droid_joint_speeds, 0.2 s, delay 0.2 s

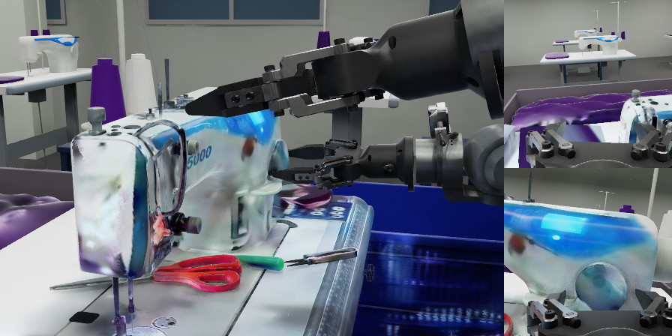R joints 75 -78 -154 98 -2 31 14, 352 -245 114, 100 -1 -8, 0 -99 14, 89. L joints 125 -75 -37 -136 -9 -3 0, 302 216 267, 96 -13 -24, -14 -99 -3, 89. Camera 169 648 327, 24 -94 -23, -97 -25 0

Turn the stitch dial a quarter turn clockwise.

[0.00, 0.00, 0.00, -0.01, 0.00, 0.01, 0.00, 0.00, 0.00, 0.00, 0.00, 0.00, 0.00, 0.00, 0.00, 0.00]
